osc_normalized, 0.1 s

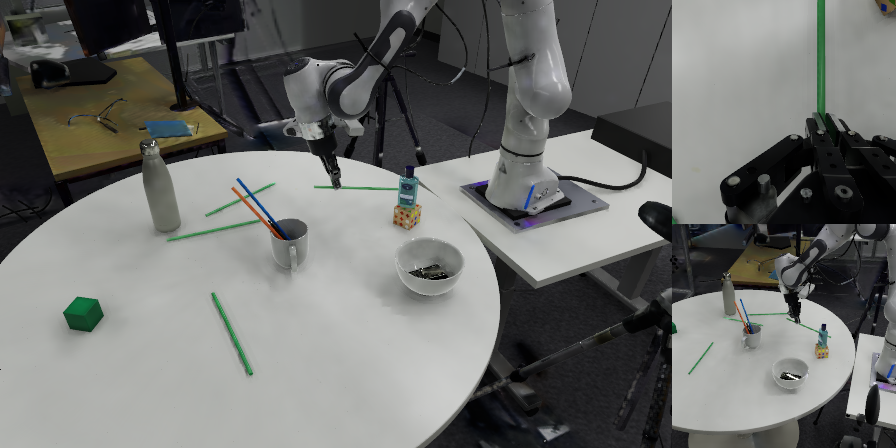R 476 -158 93, -27 3 -96, 11 99 0, 8. Camera 940 903 772, -33 -75 -57, -92 40 0

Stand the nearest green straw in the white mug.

[0.061, 0.031, 0.073, -0.010, -0.067, -0.043, 0.83]
